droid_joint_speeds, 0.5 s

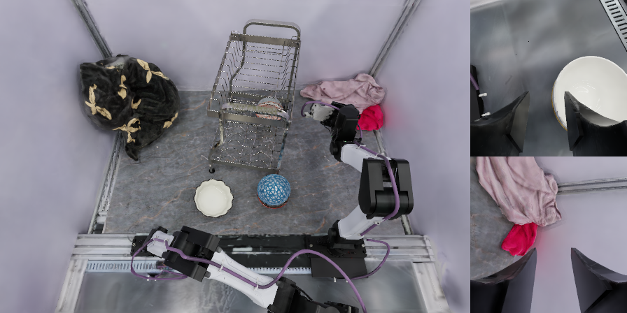R joints -2 93 47 29 11 -74, 471 -385 177, 94 -21 -28, 21 -28 94, 40. L joints -113 126 93 8 -7 -1, -227 -269 123, -25 -87 -42, -96 29 -3, 40. Camera -168 16 955, 49 3 -87, 1 -100 -3

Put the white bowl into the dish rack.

[0.00, 0.00, 0.00, 0.00, 0.00, 0.00, 0.55, 0.00, 0.02, 0.01, 0.01, 0.00, 0.00, 0.55]
